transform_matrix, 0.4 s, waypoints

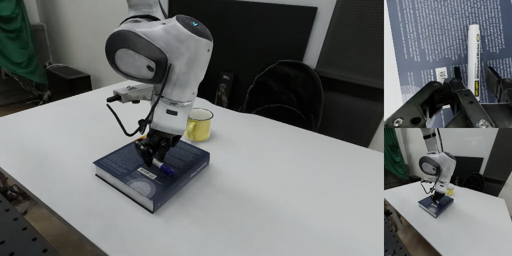R 452 20 60, 4 30 -95, 99 -15 0, 33. Camera 75 -318 429, 75 46 -48, 56 -83 7
matrix: 0.147 0.988 0.044 0.452 0.940 -0.154 0.304 0.020 0.307 -0.003 -0.952 0.060; gripper: 0.033

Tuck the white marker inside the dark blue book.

matrix: 0.146 0.988 0.047 0.453 0.940 -0.154 0.306 0.020 0.309 0.000 -0.951 0.059; gripper: 0.000
